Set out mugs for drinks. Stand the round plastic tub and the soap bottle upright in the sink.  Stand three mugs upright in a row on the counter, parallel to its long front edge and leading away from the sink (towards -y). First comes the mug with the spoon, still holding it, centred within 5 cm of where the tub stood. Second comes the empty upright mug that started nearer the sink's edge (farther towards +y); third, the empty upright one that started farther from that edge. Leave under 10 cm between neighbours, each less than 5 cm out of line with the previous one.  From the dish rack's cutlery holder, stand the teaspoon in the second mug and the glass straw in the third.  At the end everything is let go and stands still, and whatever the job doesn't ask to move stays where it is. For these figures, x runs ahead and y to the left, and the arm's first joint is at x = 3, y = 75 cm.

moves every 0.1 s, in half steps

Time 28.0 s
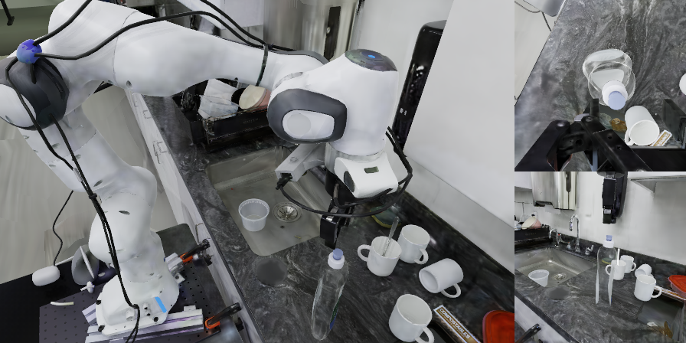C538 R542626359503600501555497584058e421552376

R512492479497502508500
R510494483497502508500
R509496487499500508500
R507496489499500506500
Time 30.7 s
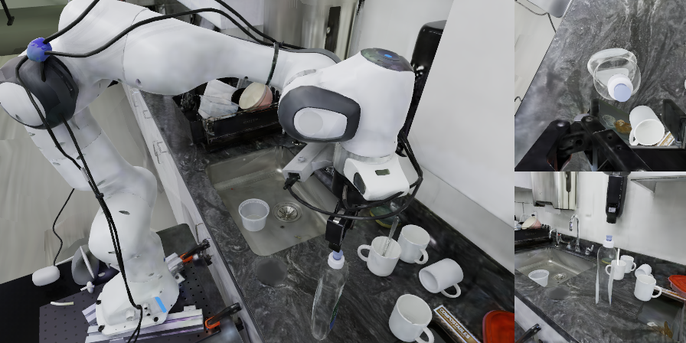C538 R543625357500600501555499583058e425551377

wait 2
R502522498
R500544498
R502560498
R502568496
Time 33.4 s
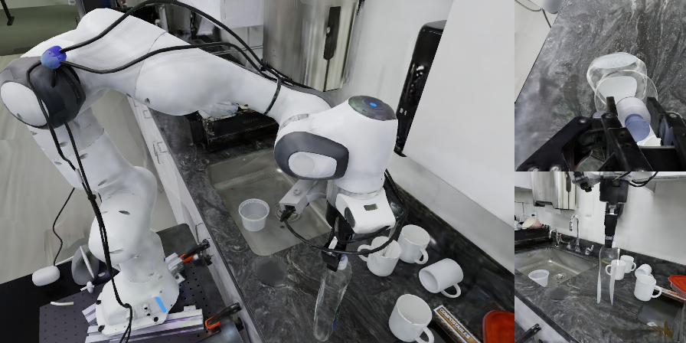C538 R543642356501600500555500584030e426551376

R498446500
R494452503
R490462505
R488474505
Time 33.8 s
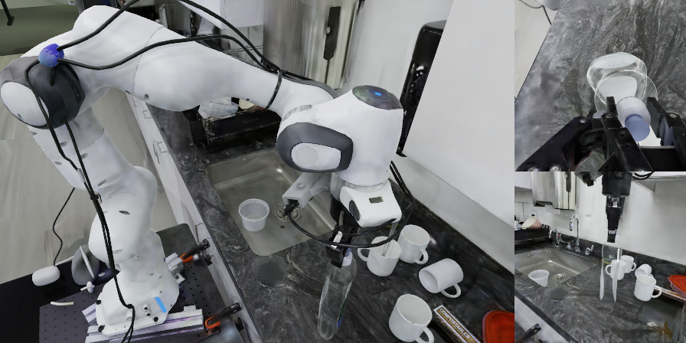C538 R544638356502600499555500583030e426551376

R487480507
R489482507
R490486505
R492490503
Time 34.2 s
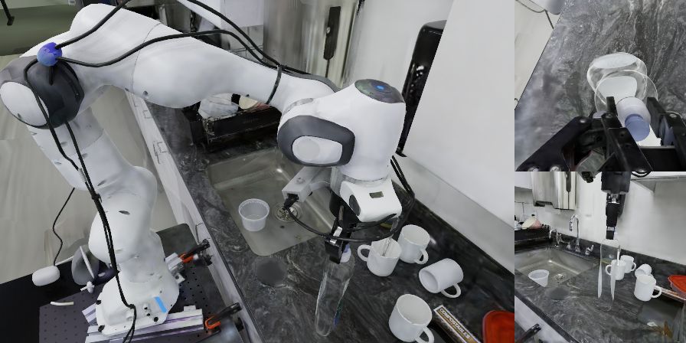C538 R543636357500600500555500583030e426551376

R494496501
hold
hold
R498504498
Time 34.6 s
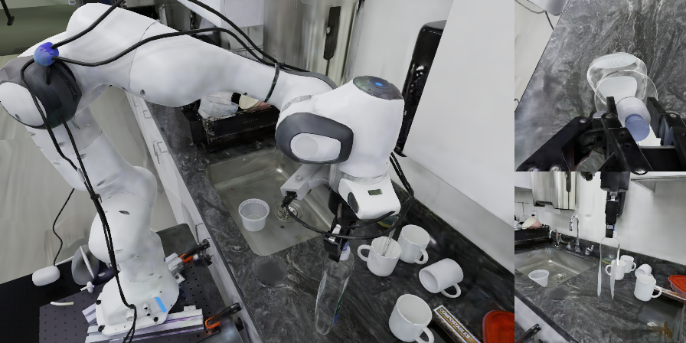C538 R543635357500600500556500583030e425551376

R498506498
R498506500
R498504500
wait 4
R493500529
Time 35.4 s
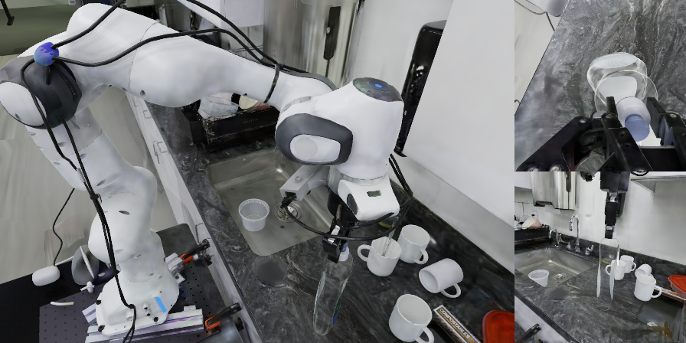C538 R542636357500600500556500583030e425551377

R484500556
R483500554
R479498569
R474498575
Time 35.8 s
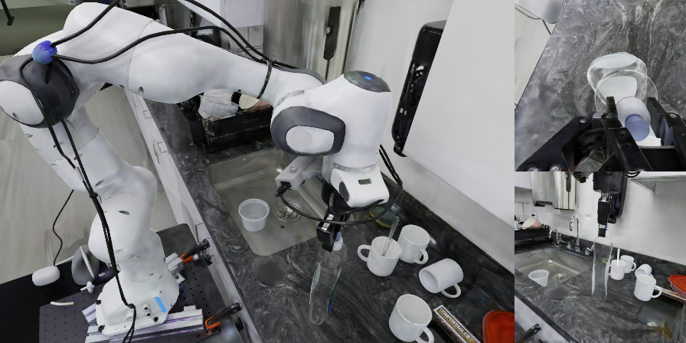C538 R540636365500600499556501583030e422551378

R469498588
R474498575
R472498579
R470498583
